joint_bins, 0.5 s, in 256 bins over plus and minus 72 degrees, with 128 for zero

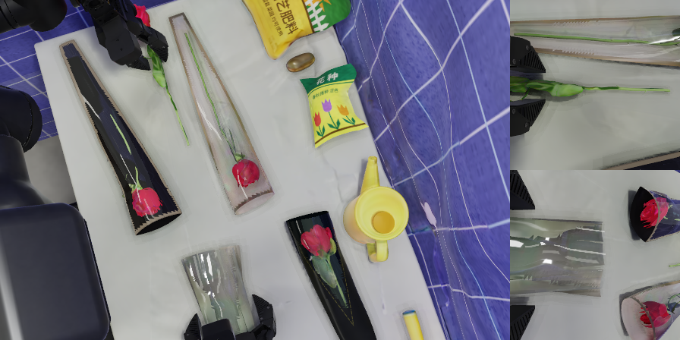R joints 33 -28 5 -142 30 27 81, 211 -96 7, 1 61 -79, 100 0 1, 108. L joints 53 36 46 -129 -24 -2 -76, 220 419 21, 26 -17 -95, -96 -7 -25, 34. Camera 281 -66 1106, 6 18 -98, 95 -31 0

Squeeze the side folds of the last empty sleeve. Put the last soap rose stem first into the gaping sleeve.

128 128 128 128 128 128 128 231 128 128 128 128 128 127 128 56
